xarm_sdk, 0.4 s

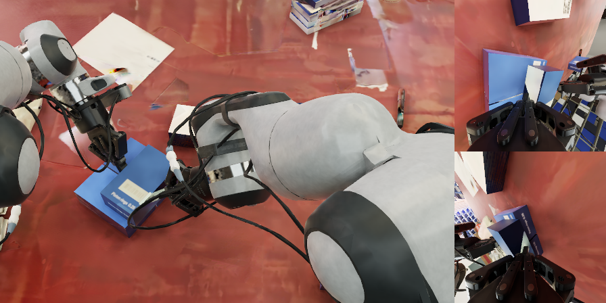R 482 105 81, 14 75 -65, -67 -41 -62, 0. L 545 204 81, -53 -49 -70, -24 -70 67, 0. Camera -13 -47 953, 58 2 -82, 3 -100 0
right.set_servo_cartesian([482.4, 105.3, 81.3, -136.2, 26.0, -35.4])
right.set_gripper_position(0)
left.set_servo_cartesian([545.2, 204.2, 81.3, 136.1, 14.9, -32.5])
left.set_gripper_position(4)

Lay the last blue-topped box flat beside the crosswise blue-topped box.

right.set_servo_cartesian([467.5, 77.6, 118.8, -137.2, 26.6, -33.6])
left.set_servo_cartesian([560.6, 218.2, 127.1, 136.9, 14.1, -33.7])
left.set_gripper_position(1)
